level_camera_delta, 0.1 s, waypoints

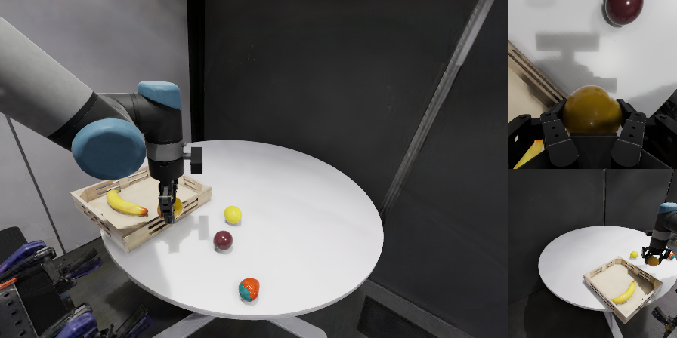R -172 371 442, 0 100 0, 23 0 -97, 54. Camera 472, 5 46 89, 99 -11 0

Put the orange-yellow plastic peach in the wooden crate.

R459489599501500501461
